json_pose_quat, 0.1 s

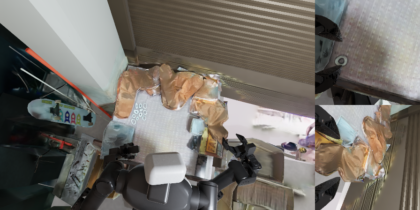R 378 -427 227, 74 35 -57, 42 -91 -2, 92. L 142 209 66, 11 -30 -95, -95 -33 -1, 59. Camera 145 32 1368, 29 6 -96, 20 -98 0
{"right": {"position": [0.378, -0.427, 0.227], "rotation": [0.107, -0.867, -0.189, -0.450], "gripper": 0.092}, "left": {"position": [0.142, 0.209, 0.066], "rotation": [0.091, 0.803, -0.573, 0.134], "gripper": 0.059}}

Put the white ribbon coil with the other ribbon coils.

{"left": {"position": [0.133, 0.208, 0.060], "rotation": [0.091, 0.807, -0.570, 0.129], "gripper": 0.060}}
